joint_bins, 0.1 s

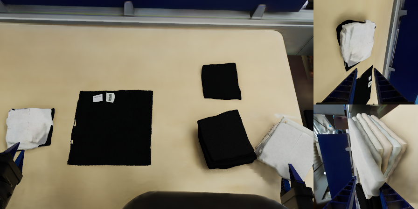R joints 31 -15 -15 -93 33 -26 54, 281 -424 76, 95 -15 -28, -28 4 -96, 43. L joints 33 43 8 -103 63 4 15, 313 490 98, 85 15 -50, 49 9 87, 37. Camera 137 14 889, 41 2 -91, 4 -100 0

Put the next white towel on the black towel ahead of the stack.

128 128 128 128 128 128 127 108 128 128 128 128 128 128 128 94
